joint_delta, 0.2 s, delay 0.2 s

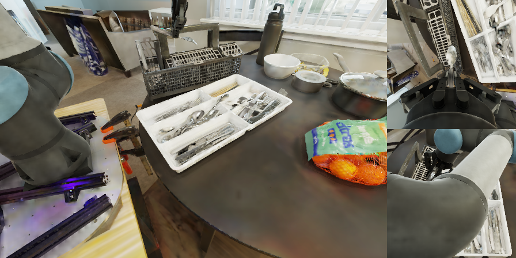R joints -197 -97 115 -96 -64 -1, 429 119 266, -4 47 -88, -34 -84 -43, 12. Camera 206 -394 382, 33 63 -70, 87 -49 -3

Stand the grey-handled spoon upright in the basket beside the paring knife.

R391522620764747631488
